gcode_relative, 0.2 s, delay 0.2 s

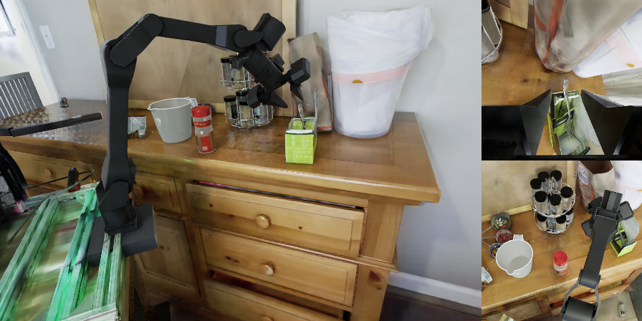R 500 88 128, 68 8 -73, 60 -64 48, 48. Camera 134 -593 347, 25 85 -46, 94 -32 -9

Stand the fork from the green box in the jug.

G91 G1 X2.2 Y-0.2 Z-2.4 A-0.1 B-0.1 C0.3 S41.7
